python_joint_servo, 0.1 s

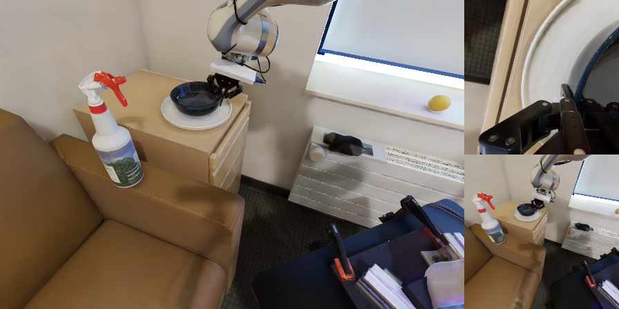R joints 11 58 3 -76 15 141 25, 743 204 50, 10 24 -97, 42 87 26, 7. Camera 58 423 487, 66 -27 -70, -33 -94 6
arm.servo_j([0.189, 1.014, 0.051, -1.320, 0.261, 2.456, 0.439])
arm.gripper.move(0.007)

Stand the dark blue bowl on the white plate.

arm.servo_j([0.187, 1.028, 0.058, -1.312, 0.265, 2.484, 0.427])
arm.gripper.move(0.000)
